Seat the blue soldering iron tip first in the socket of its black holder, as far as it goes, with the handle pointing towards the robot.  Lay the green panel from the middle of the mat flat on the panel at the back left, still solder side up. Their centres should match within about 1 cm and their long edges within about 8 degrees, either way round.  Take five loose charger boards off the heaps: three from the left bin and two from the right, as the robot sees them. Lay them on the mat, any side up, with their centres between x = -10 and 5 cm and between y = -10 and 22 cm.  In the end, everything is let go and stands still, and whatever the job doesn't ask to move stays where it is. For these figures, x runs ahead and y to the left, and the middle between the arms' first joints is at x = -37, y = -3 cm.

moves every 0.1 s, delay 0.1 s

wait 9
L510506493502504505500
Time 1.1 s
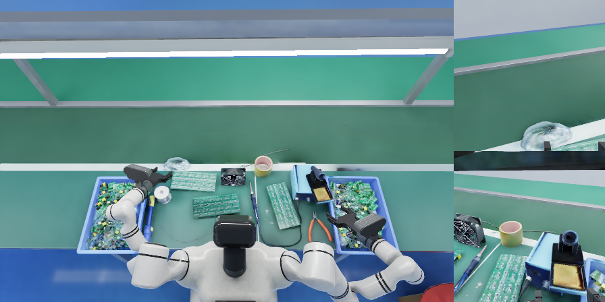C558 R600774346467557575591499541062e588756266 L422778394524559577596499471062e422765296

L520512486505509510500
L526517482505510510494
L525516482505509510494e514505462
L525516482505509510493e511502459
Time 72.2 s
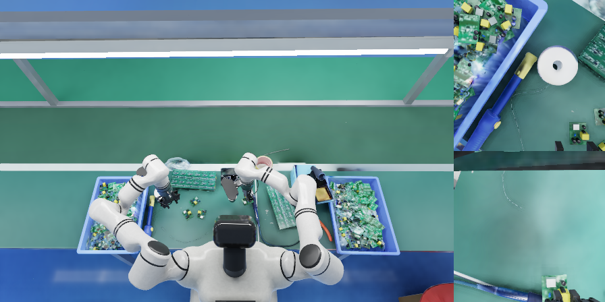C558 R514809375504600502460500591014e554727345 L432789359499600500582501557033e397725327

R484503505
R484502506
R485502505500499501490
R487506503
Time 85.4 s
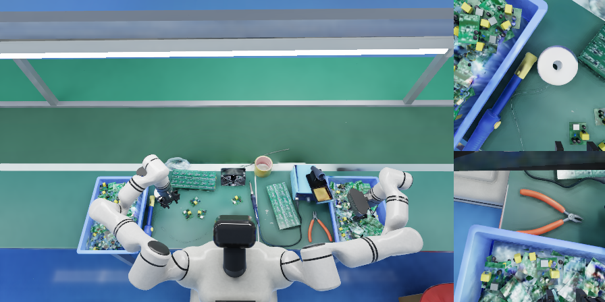C558 R627794350493600500480499598033e617713300 L432789359499600500582501557033e397725327

R506500500
R506500500500501500500
R506501499
R506501499
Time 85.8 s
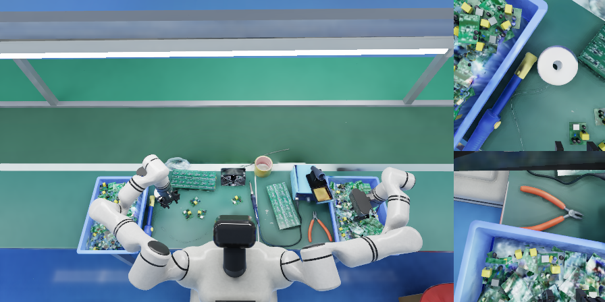C558 R629795350493600500480499598033e617713301 L432789359499600500582501557033e397725327

R504500500
hold
hold
hold
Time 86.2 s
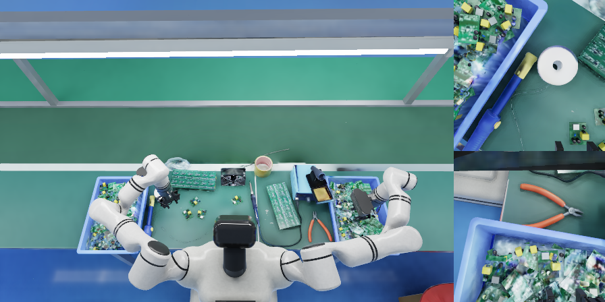C558 R630795350493600500480499598033e617713301 L432789359499600500582501557033e397725327

hold
R496504498
R491508498
R490510497
R491510497
R492509497
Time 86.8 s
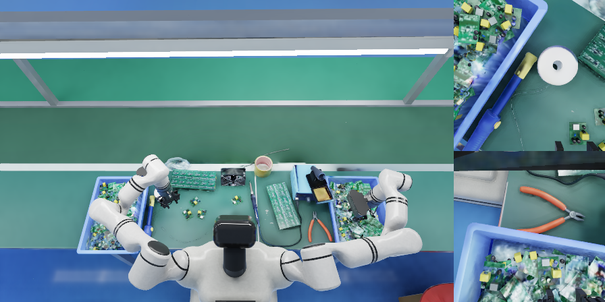C558 R627797350493600500480499598033e617714299 L432789359499600500582501557033e397725327

R493508497
R495508497
R495508497
R496507497
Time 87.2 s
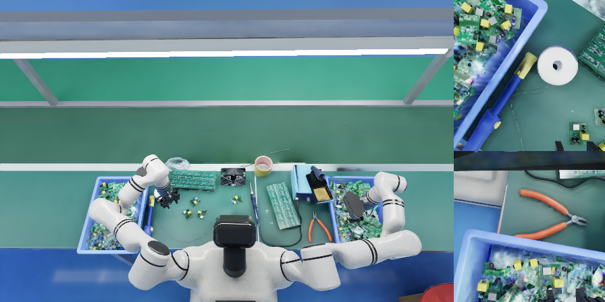C558 R624800349493600500480499598033e617716298 L432789359499600500582501557033e397725327

R496507498
R497506498
R497506498
R497505498
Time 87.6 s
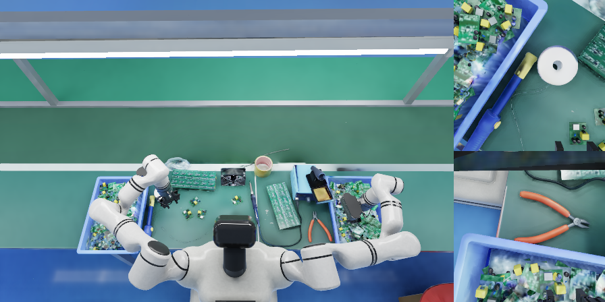C558 R623802349493600500480499598033e617717297 L432789359499600500582501557033e397725327

R497505498
R497505499
R498505498
R498505499
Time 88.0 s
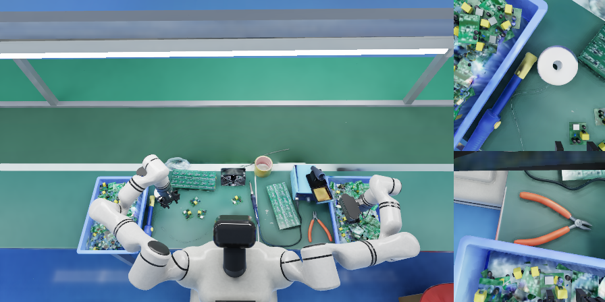C558 R622804349493600500480499598033e617718297 L432789359499600500582501557033e397725327

R499506498
R499506499
R499506499
R499505499
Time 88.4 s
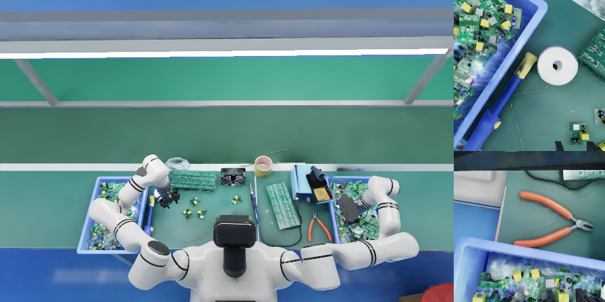C558 R621805349493600500480499598033e616719297 L432789359499600500582501557033e397725327

R500505499
R500504499500501501467
R500502499499501501467
R499501499500500500479
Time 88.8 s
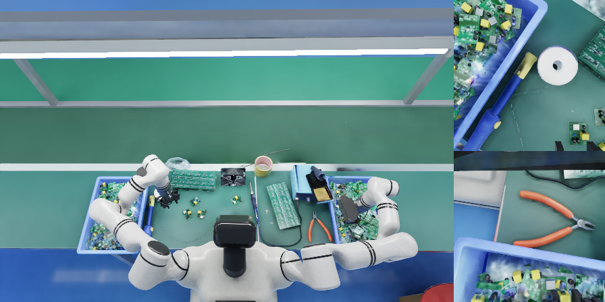C558 R622807349493600500481499598017e616720297 L432789359499600500582501557033e397725327

R499500500500500500486
R500501499500500500486
R500501499500500500486
hold
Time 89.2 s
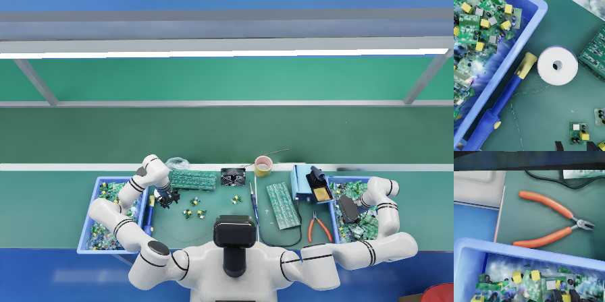C558 R621807349493600500481499598014e616720297 L432789359499600500582501557033e397725327

hold
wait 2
R500494499
R501488499
R502484501
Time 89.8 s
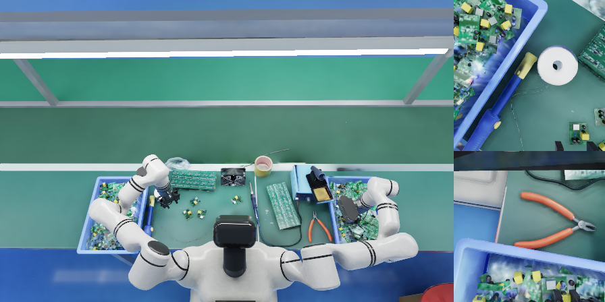C558 R621806348493600499480499598014e616719297 L432789359499600500582501557033e397725327

R502484502
R501483502
R501486503
R497487503500502500490
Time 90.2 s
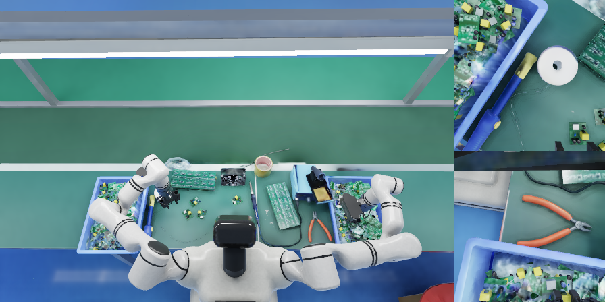C558 R622800348493600499481499598014e617716297 L432789359499600500582501557033e397725327

R493487503500503500490
R491486504501503500490
R492486503501503499490
R492486502500503499490
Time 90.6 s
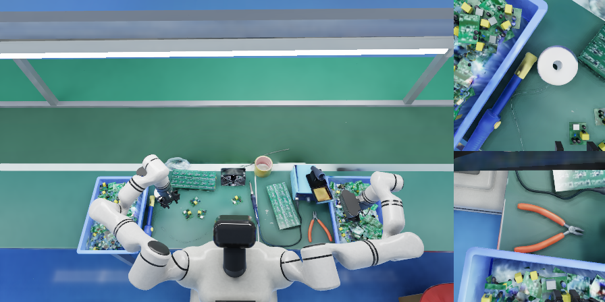C558 R619796349493600500485499599014e617714297 L432789359499600500582501557033e397725327

R495490501
R492494503500503500490
R488496504500506500490
R485495504501505500490
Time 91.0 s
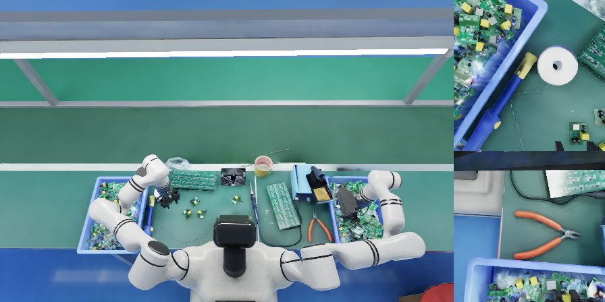C558 R616793348493600499491500600014e618713297 L432789359499600500582501557033e397725327

R485496503501505500490
R487497502500505500490
R487498502500505500490
R485498503500505500490
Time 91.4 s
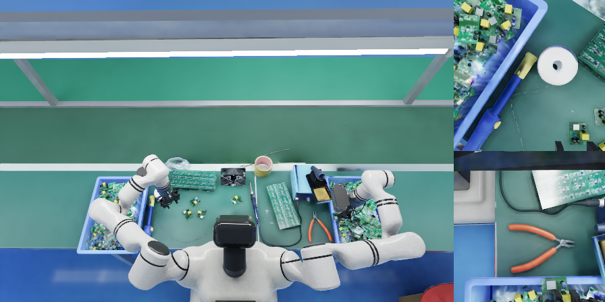C558 R610792349493600500500500600014e617713297 L432789359499600500582501557033e397725327

R485499503500505499490
R485499503500505499490
R487499503500504500490
R488499503500505500490
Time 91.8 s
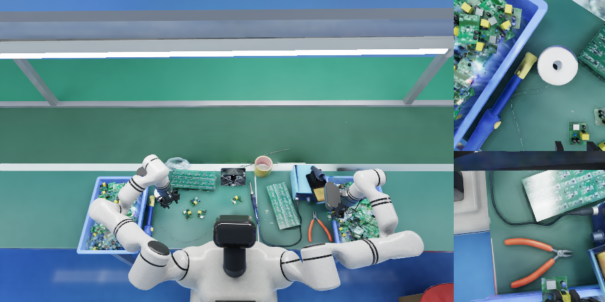C558 R604792350494600500509500600014e617714298 L432789359499600500582501557033e397725327

R486499503500506499490
R485500503500505499490
R486500503501504500490
R488500503501504500490
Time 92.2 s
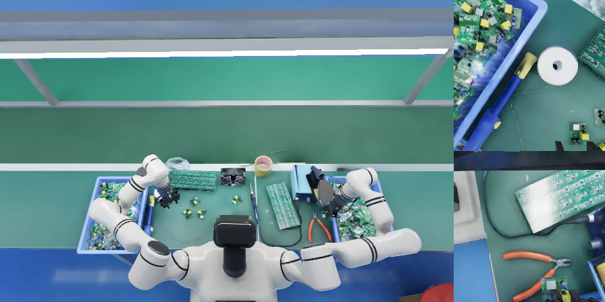C558 R598792350494600500517501598014e617715300 L432789359499600500582501557033e397725327

R487500503500505499490
R486501504500505499490
R485501504500505500490
R486501503500505500490
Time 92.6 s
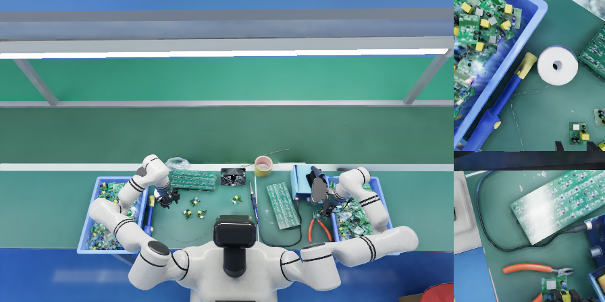C558 R593792351495600501526501597014e616716302 L432789359499600500582501557033e397725327

R487501503500504500490
R487502503500504499490
R486502503501505499490
R485502503501504500490
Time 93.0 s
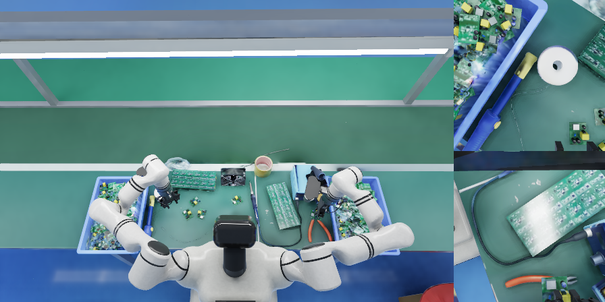C558 R588793352495600501534501594014e614718305 L432789359499600500582501557033e397725327

R486502503500504500490
R487502503500504499490
R487502504500504499490
R486502504500505500490
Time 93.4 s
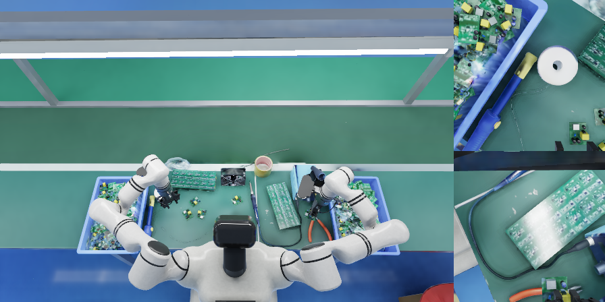C558 R582795352496600501541501591013e613720308 L432789359499600500582501557033e397725327

R485502504501505500490
R486502503501504500490
R487502502500504500490
R487502503500504499490
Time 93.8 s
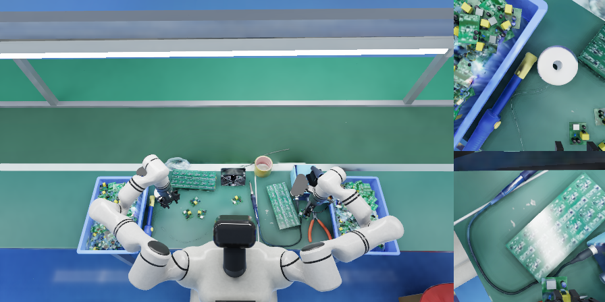C558 R576796353495600501548501588013e611722311 L432789359499600500582501557033e397725327

R486502503500504499490
R485502504501504500490
R485503503501505500490
R487502503500504499490
